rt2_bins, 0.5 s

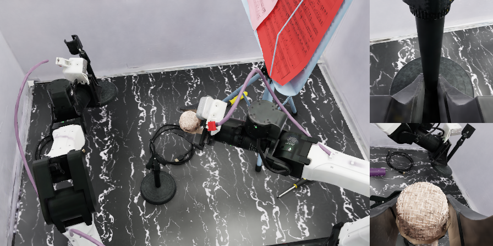R 268 83 356, 45 89 -2, 81 -40 43, 48. L 551 311 180, 92 -32 -21, -29 -94 15, 16. Camera -176 141 991, 56 -8 -82, -14 -99 1

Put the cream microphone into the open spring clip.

0 147 173 101 118 123 203 239 155 164 49 127 128 131 255
